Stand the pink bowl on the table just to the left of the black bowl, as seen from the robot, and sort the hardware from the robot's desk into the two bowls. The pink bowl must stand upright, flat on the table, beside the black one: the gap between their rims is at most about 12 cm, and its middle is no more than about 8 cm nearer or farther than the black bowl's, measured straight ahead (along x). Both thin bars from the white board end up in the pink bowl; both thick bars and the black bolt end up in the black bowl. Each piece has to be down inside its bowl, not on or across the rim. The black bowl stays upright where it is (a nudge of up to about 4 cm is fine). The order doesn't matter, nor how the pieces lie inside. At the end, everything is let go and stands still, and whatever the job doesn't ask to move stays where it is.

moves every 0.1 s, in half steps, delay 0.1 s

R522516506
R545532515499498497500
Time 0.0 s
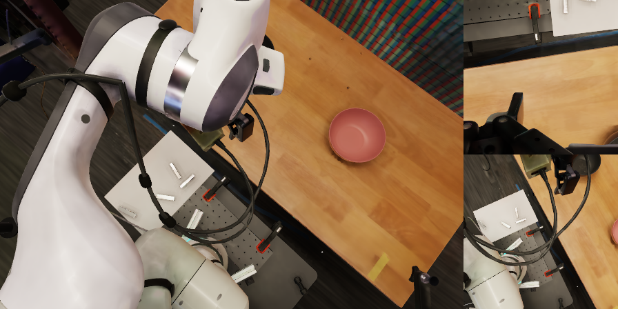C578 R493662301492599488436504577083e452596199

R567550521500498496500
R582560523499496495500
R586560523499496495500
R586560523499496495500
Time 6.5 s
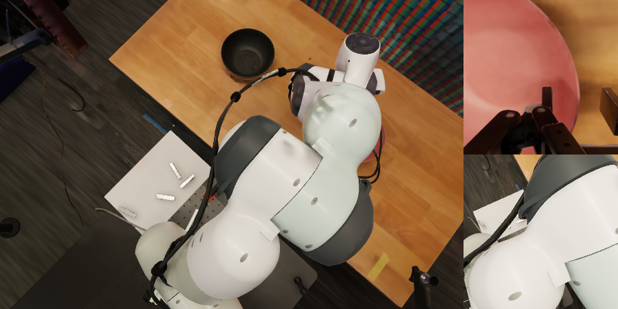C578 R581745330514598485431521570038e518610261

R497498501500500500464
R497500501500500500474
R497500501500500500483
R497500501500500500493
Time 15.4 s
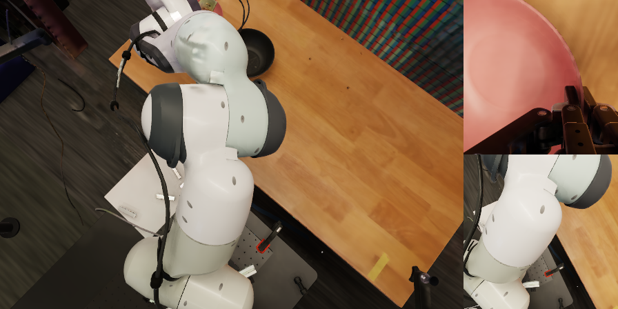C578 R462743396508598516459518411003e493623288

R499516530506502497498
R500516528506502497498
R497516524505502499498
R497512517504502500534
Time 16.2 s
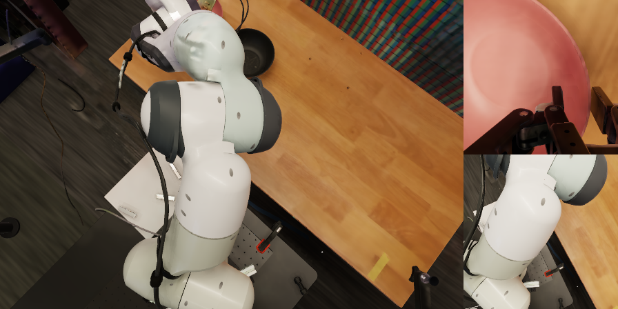C578 R462745400509598519458521412029e492626290

R500500496
R501500494
R501500494
R501500494
R501500494
R501500494
R501500494
R501500494
R500500496
R500498496
R500498496
R499498497
R501496498
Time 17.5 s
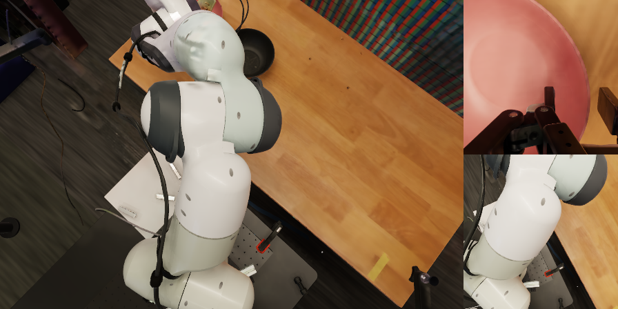C578 R462745400509598519458521411036e492626290

R501496498
R501496498
R501496498
R501496498
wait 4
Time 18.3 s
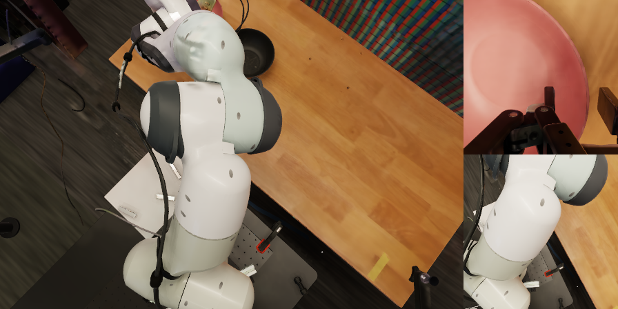C578 R462745400509598519458521412036e492625289

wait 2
R499486495
R497470489
R494446478
R493426468499502502500
R496422444497512505490
R499428423493522508490
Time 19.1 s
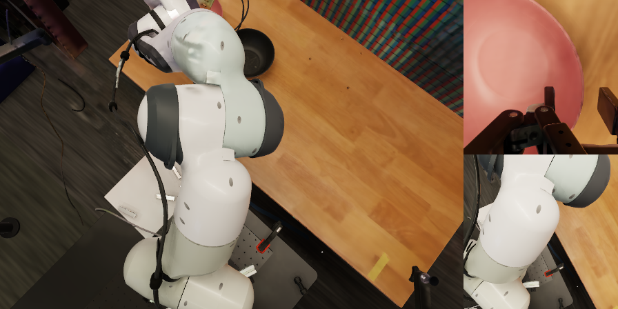C578 R461738398508598520458522412035e492621286

R506446404489534510493
R508462391487540513500
R511478386487546513500
R512488384486550515500
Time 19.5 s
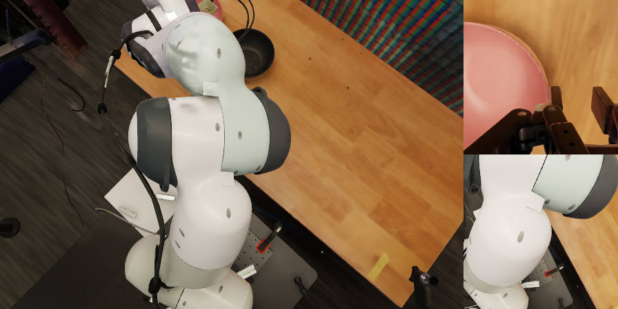C578 R462731387505599516443516420026e492611278

R510494388486552515500
R508494391489552514500
R506494395489552514500
R504492395488552512500
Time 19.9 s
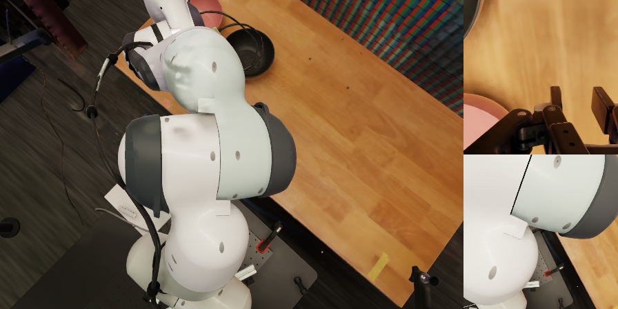C578 R464731371501600508422506437027e492604269

R504492398488552512500
R503490400489552510500
R503490400490552508500
R505490401490552508500
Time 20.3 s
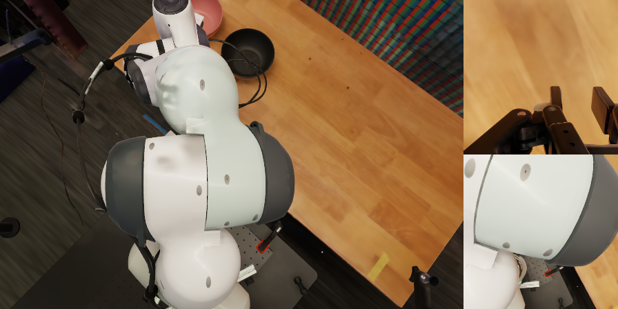C578 R466732356496600501408497461027e489598261

R504490403490552506500
R505490405490552506500
R504492407489550503500
R504492407489550503500
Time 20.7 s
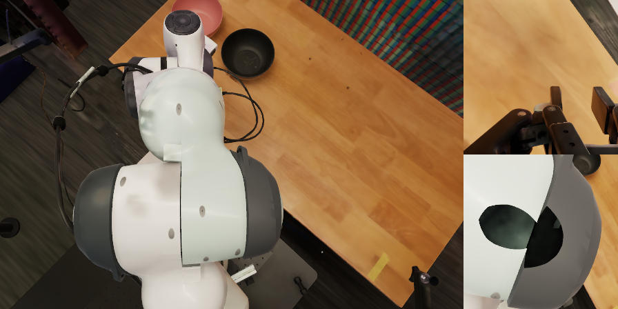C578 R468733340492600495401491488027e485594252

R503492409490550501500
R501492408490550501500
R501492408489550498500
R501492408489550498500
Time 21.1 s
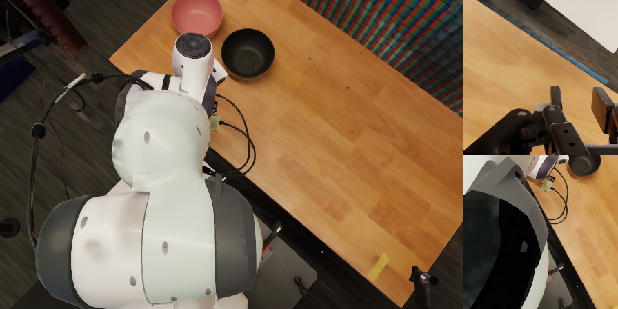C578 R470734326488599491402490517027e478591244

R501492408488550497500
R500492409487548499500
R498492408487546499500
R494490415487544499500
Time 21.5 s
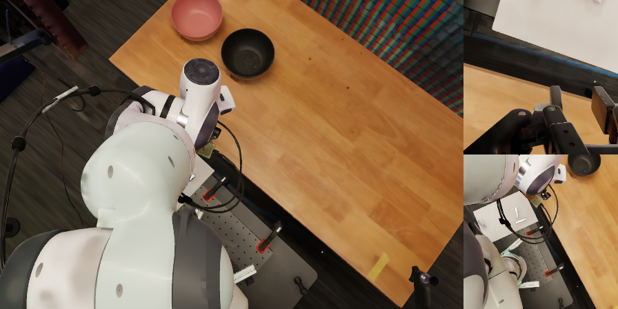C578 R473736309486598488412493546027e470589234

R490488438490532501500
R486486450491526499500
R482484459492522502500
R479486464492520502500
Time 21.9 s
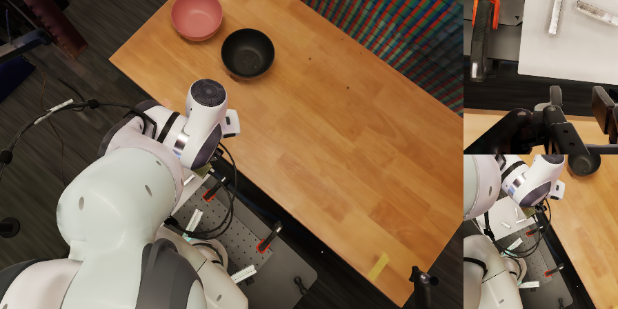C578 R475737299486598486421497561027e465589228

R477486472494516503500
R475486479495512504500
R473484491497506505500
R474484494496504507500
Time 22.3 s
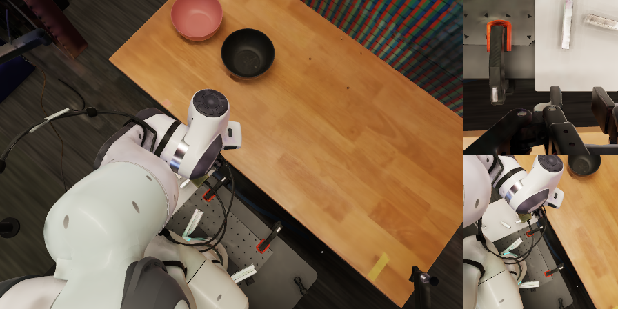C578 R476738294486598485427500569027e462589224

R473484495496504507500
R472486493496506507500
R470488492496506507500
R470488492496504507500
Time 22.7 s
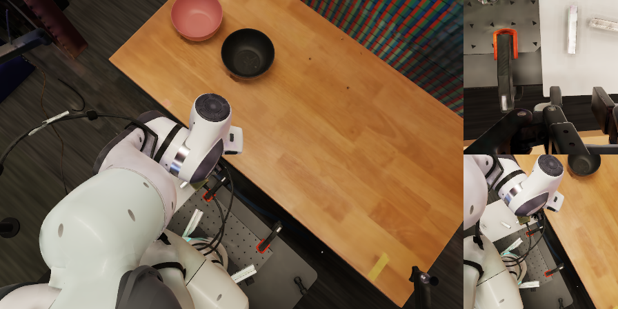C578 R477738291485598485431501572027e461589222

R470486499496502507500
R469484505499500506500
R469484509499498506500e489504491
R468484511499496506500
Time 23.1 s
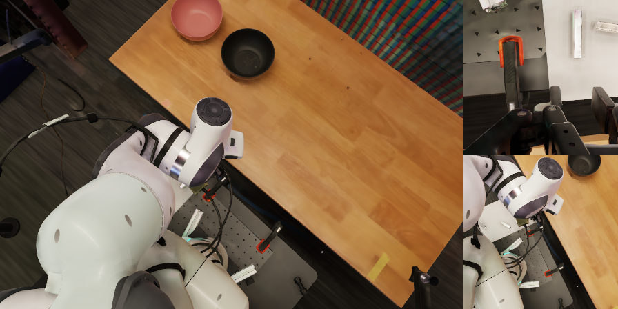C578 R477738289485598484434502575027e460590221

R468484511498494508500
R468486511498494508500
R471486513499494506500
R477490515500494504500
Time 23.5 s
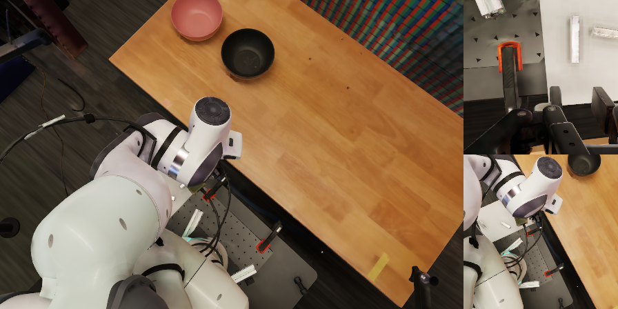C578 R476737289484597483433502575027e459590220

R487494511
R494498506
hold
hold
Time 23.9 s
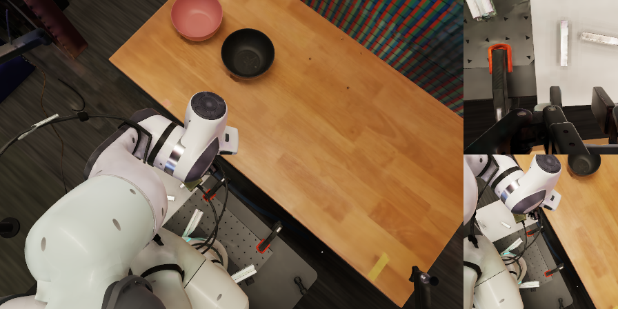C578 R473736291483597483432501573027e458590219

hold
hold
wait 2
R493530491
R484558484
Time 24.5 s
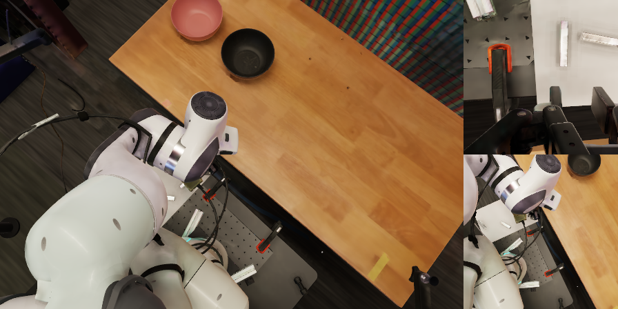C578 R473736290483597483431501573027e460590221

R478582478
R477598472
R475604471
R480592479
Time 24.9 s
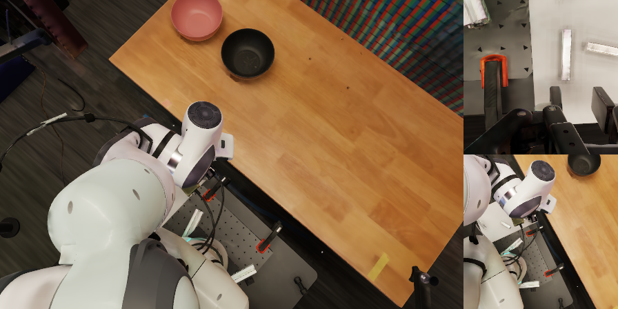C578 R470747287483597483430501572027e466589231

R483578485
R489560491
R491548495
R495534497
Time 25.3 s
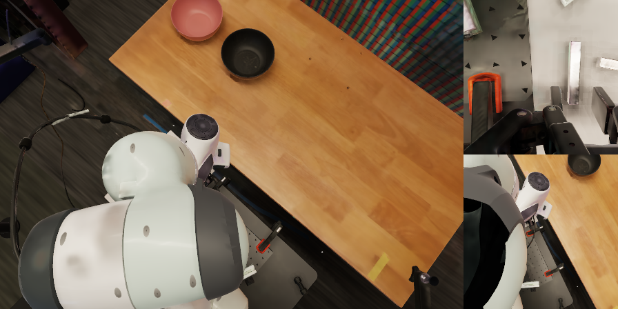C578 R468756285482597482431501572027e476591244

R499524502
R502516504
R504510505
R503506506
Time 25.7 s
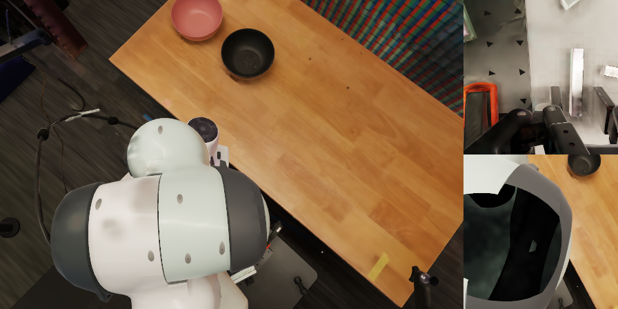C578 R467759284481596481431500572027e482592250

R505504508
R505502508
R505502508
R504502505504500498474
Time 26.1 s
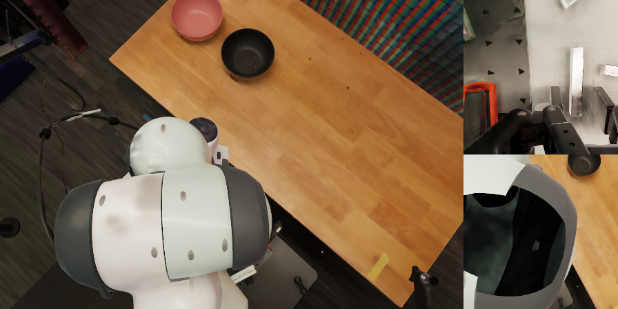C578 R467759284482597482431500573027e482592250

R502502501501500498474
R501502498501500498477
R502502497500500500487
R502502497500500500492
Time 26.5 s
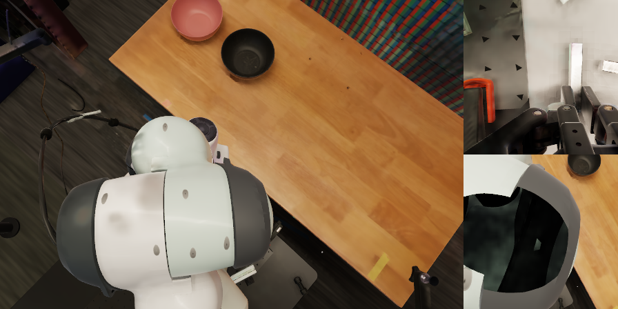C578 R467759285482597483431500573008e482593250

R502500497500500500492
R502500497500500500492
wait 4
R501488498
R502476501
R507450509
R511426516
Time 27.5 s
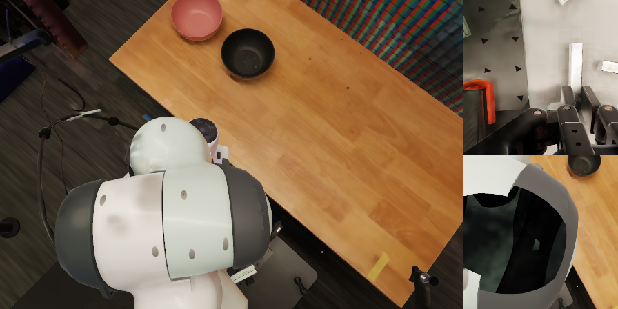C578 R467758285481597483433500574008e479592247

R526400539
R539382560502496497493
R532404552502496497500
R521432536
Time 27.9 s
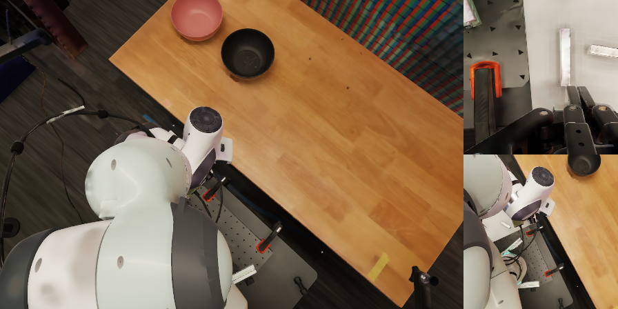C578 R470749289482597483433500574001e471589237

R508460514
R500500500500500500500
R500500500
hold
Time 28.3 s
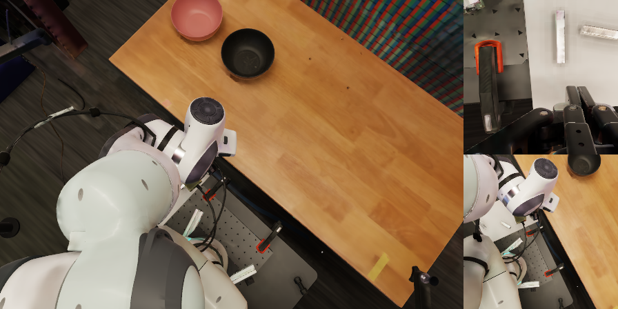C578 R473744292484597484433501574001e465589230

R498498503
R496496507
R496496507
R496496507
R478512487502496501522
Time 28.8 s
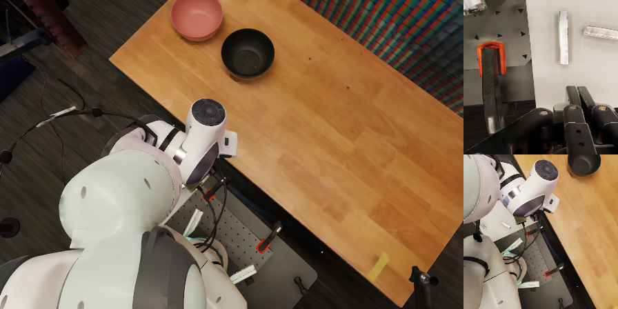C578 R473744291484597484433501574001e465589231

R460528469501494503522
R462530466499494502519
R460544458499494502509
R459556455499494502500
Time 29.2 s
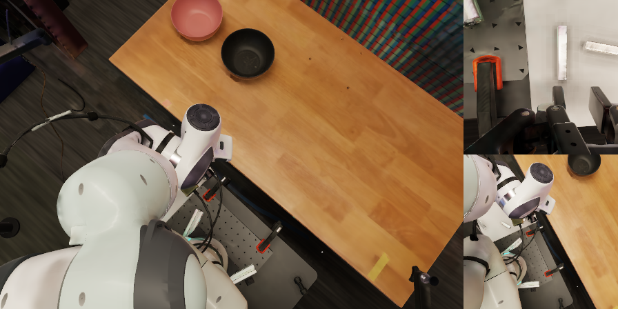C578 R469747288483597484432500573023e466589233

R464560463
R469560470
R474552480
R478544487
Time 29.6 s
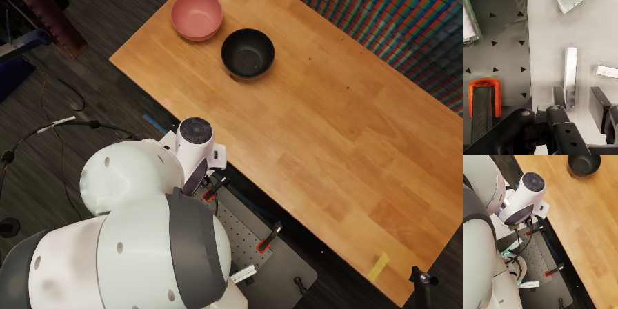C578 R466754284484597484429500571022e472590241

R484532491
R491524492
R494516494
R496510495
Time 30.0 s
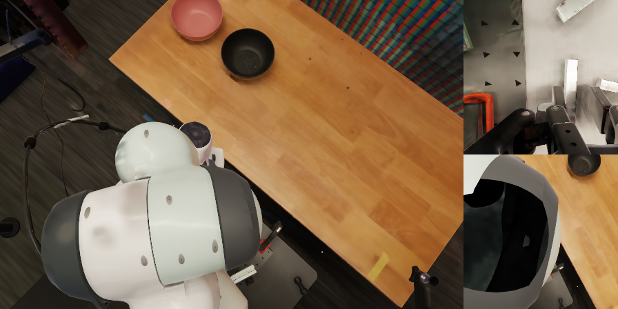C578 R464759283483597483429499571022e480592249

R497504498
hold
hold
hold
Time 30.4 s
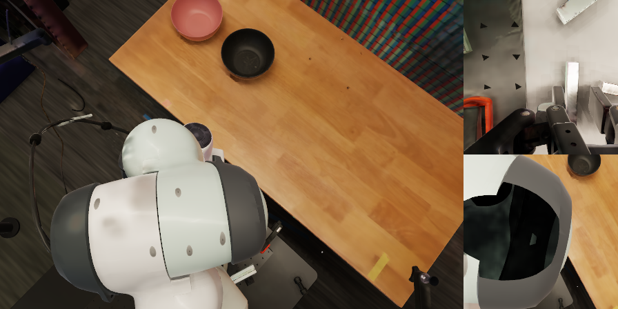C578 R464760282482597483430499571022e481593250

R498502499499500497478
R498502499501500498478
R498502499500500500482
R499502497500500500491
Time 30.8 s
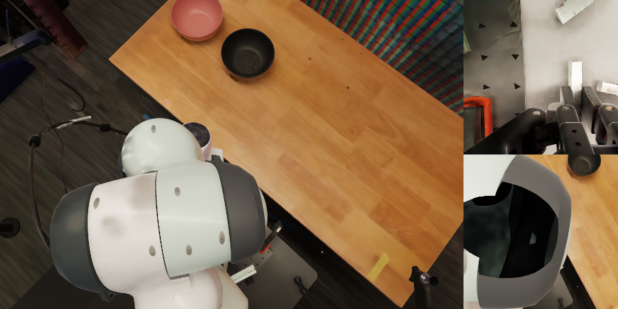C578 R464760283483597483430500571009e481593250

R499502497500500500492
R499500497500500500492
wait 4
R500488500
R500476500
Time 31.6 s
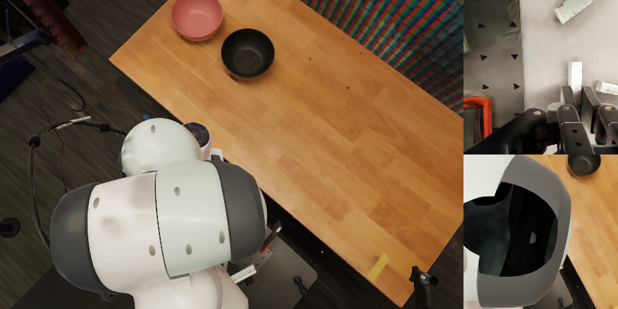C578 R463760283483597483430500571008e480592250

R505450508
R515426518
R535400544
R549384563
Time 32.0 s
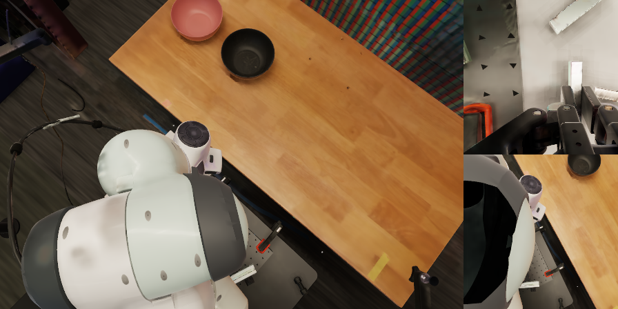C578 R463754283481597482431500572008e472591241

R543406553
R533434535
R520462514
R511480504
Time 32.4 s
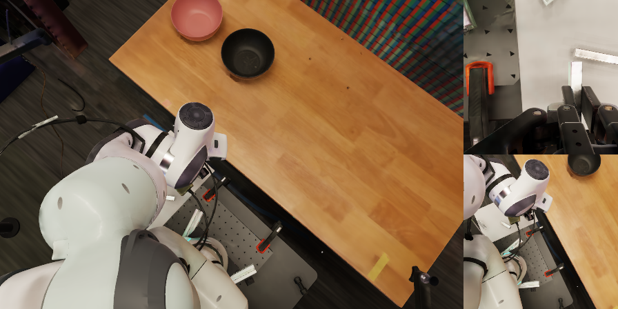C578 R467744290484597484431500572008e462589228

R506486501
R506488501497496505492
R505488503
R504490505
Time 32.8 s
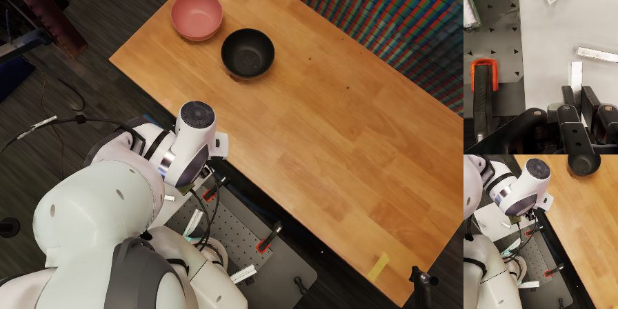C578 R468743289483597483430500571008e460590227

R501494505
R499498502
hold
hold
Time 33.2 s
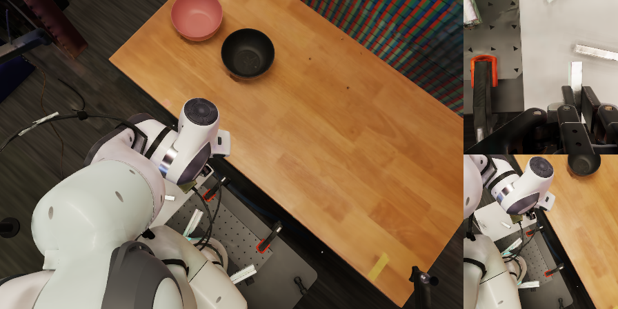C578 R468742290482597483430499571008e460590226

hold
R500498512501498498492
R501496526501496498492
R502490555503492499492
R501488577504490500492
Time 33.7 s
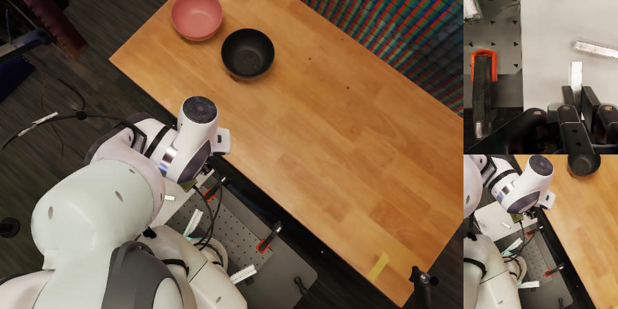C578 R469741292484597484428500569008e460590227

R496488593505488503492
R490490599507488504492
R488492602506488506492
R485494605506488506492
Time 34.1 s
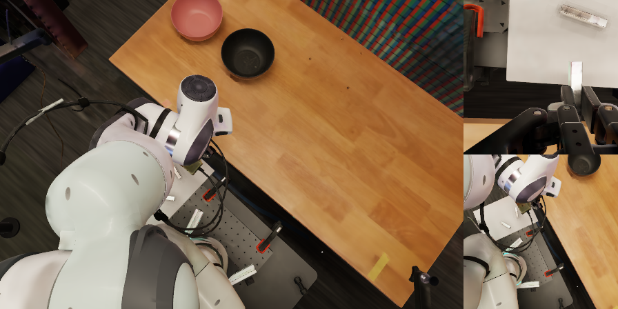C578 R472737305487598485421499561008e465589233

R484494606506488506492
R482494610508488507492
R482494610508488507492
R479494611508488507492
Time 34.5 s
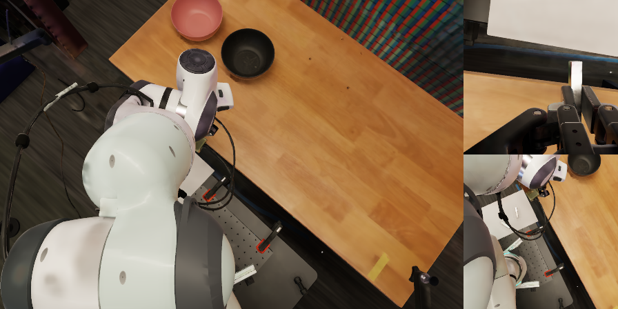C578 R473735318489599487416498555008e473590240

R479496611507488509492
R477496610507488509492
R478498608507488509492
R478498608507488509492
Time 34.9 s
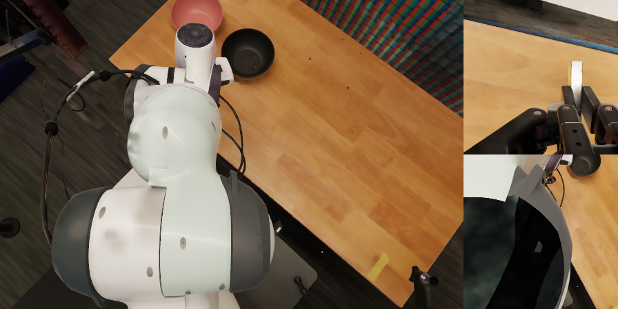C578 R474732332492599490411497546008e483592247

R475500606505488508492
R472502607505486508492
R470504606505486508492
R469504607504486505492
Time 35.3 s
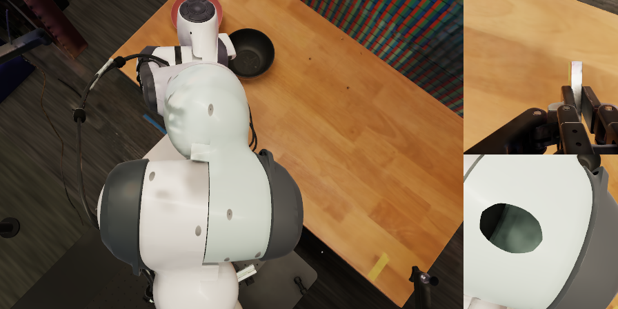C578 R475730347492600494408495538008e492596255

R471506608504486505492
R471508608504486505492
R471512608505484503492
R473514609505484503492
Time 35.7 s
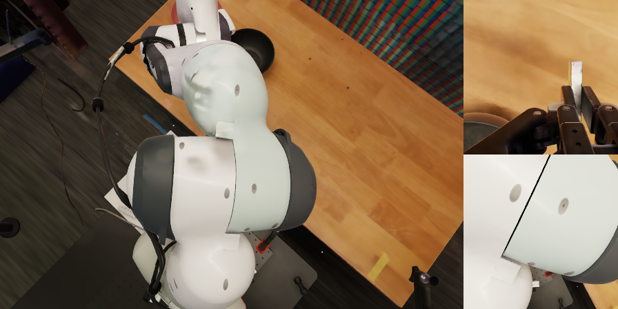C578 R476728361494600497405495530008e497601263

R471516608505482503492
R470518610505482503492
R472520611506480501492
R472522611506480501492
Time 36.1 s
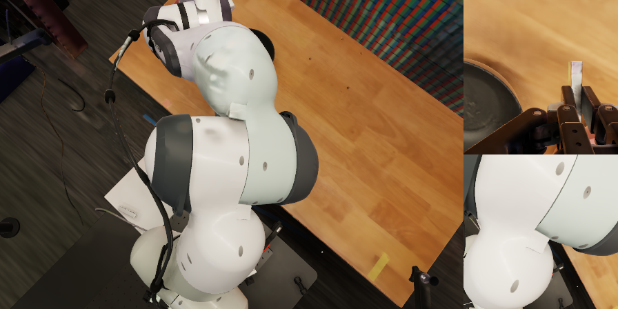C578 R477726376496600501403496522008e500607271

R472524611506480501492
R472524611506480501492
R471526613506480501492
R469526612506478501492
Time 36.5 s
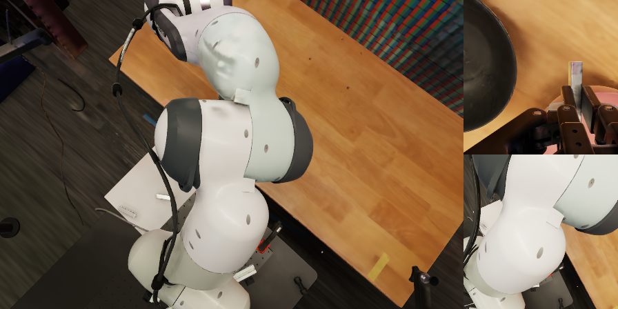C578 R478726390499600505401498513008e500614278

R469534612506478501492
R469544612505480499492
R469564605505482499492
R466580596504484500492
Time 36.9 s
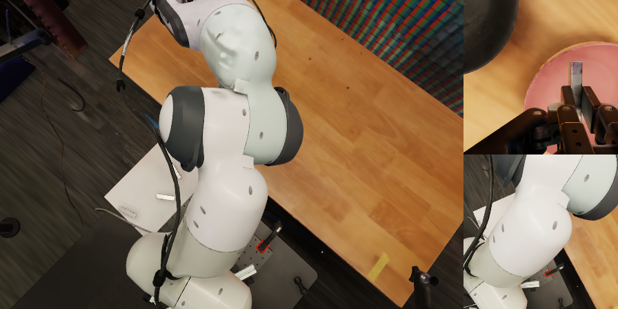C578 R479726406501600509400501503008e499625287

R465574572502488501492
R466580554501490503492
R466580542501492503492
R466578534501494503492
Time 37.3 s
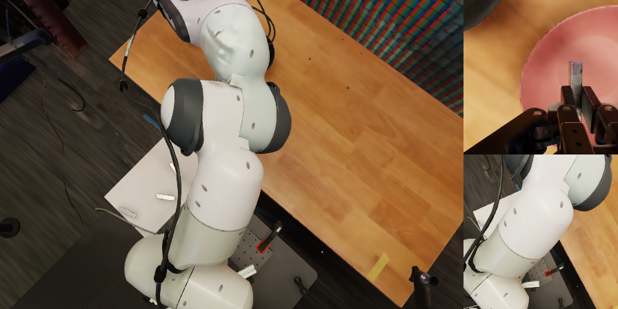C578 R479733414501599510400502499008e497633293

R464564525
R462560522
R461554519
R462554517
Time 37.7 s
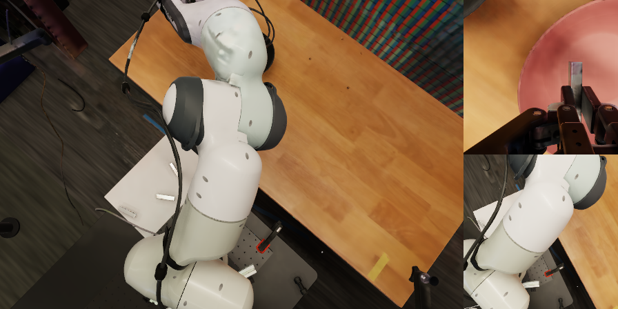C578 R480739416501600510400502498008e497639296

R461552514
R461552514
R461552514
R461548514502496504492
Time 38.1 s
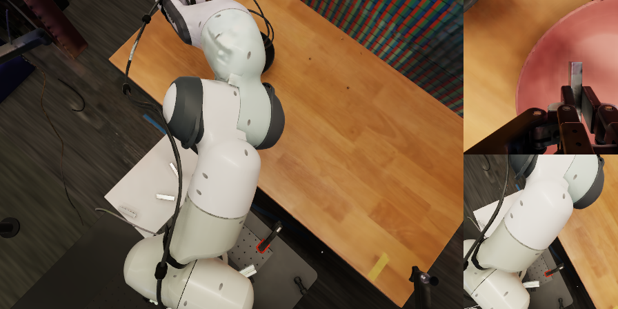C578 R480742416502600509400502498008e496641297

R461546514502496504492
R461544514503496502492
R462540513503496502492
R461536512503496502492
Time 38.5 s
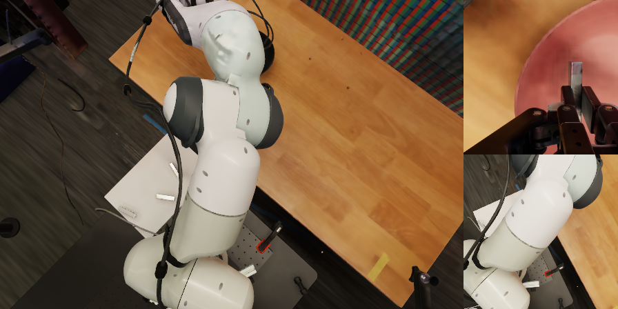C578 R480744417502600509400502498008e496643298

R461534512504496505492
R461532512504496505492
R461532512504496505514
R466530510502496504512
